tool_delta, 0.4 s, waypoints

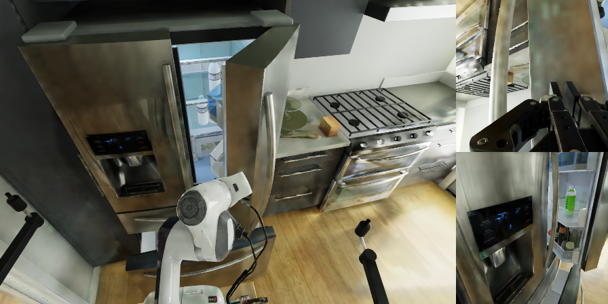R 37 626 505, 34 64 69, -89 -3 46, 12. Camera 1097, 0 68 73, 100 0 0

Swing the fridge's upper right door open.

R499555512516504510495
